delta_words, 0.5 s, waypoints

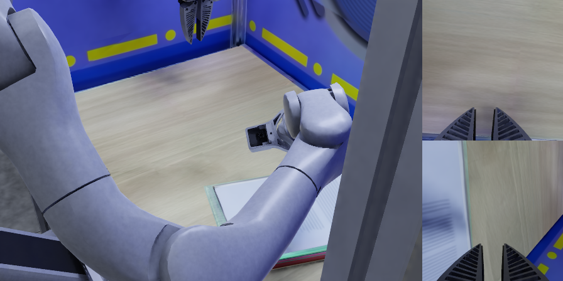R 164 670 852, 5 73 69, -18 -67 72, 25. L -43 610 1229, -8 99 11, -81 0 -59, 22. Camera 788, 0 61 79, 100 0 0

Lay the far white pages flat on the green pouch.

R right 28 up 53 near 7 tipaway 4 ccw 4 tipleft 10 open 11 L right 0 open 1
